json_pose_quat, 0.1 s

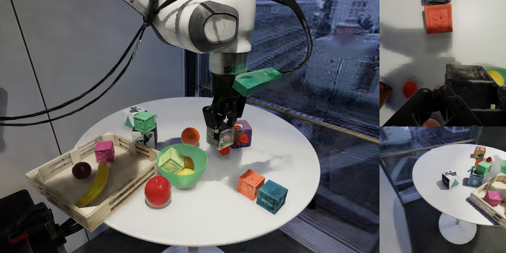R 625 -161 177, 0 -2 -100, -100 6 0, 45. Camera 185 -485 494, 61 63 -48, 72 -69 0
{"arm": {"position": [0.625, -0.161, 0.177], "rotation": [0.007, 0.686, -0.728, 0.009], "gripper": 0.045}}

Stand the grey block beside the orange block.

{"arm": {"position": [0.653, -0.184, 0.157], "rotation": [0.002, 0.715, -0.699, 0.000], "gripper": 0.006}}
